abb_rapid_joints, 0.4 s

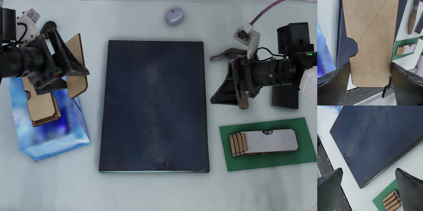R joints 5 100 75 -42 -55 -18, 341 -146 157, 16 83 -54, 62 -51 -60, 83. L joints -3 86 82 -54 25 -31, 339 202 233, 47 -45 -76, 21 -78 59, 62. Camera -4 2 880, 39 1 -92, 2 -100 0
T_ROB_R: MoveAbsJ [4.6,100.1,75.0,-42.4,-54.5,-17.6], vmax, fine, tool0;
T_ROB_R: g_MoveTo 83.2;
T_ROB_L: MoveAbsJ [-2.9,86.3,82.0,-53.5,24.6,-31.4], vmax, fine, tool0;
T_ROB_L: g_MoveTo 61.8;

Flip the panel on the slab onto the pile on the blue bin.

T_ROB_R: MoveAbsJ [4.8,96.2,75.1,-59.0,-42.8,-45.5], vmax, fine, tool0;
T_ROB_R: g_MoveTo 84.2;
T_ROB_L: MoveAbsJ [-2.7,88.9,85.6,-66.1,3.3,-24.1], vmax, fine, tool0;
T_ROB_L: g_MoveTo 49.6;
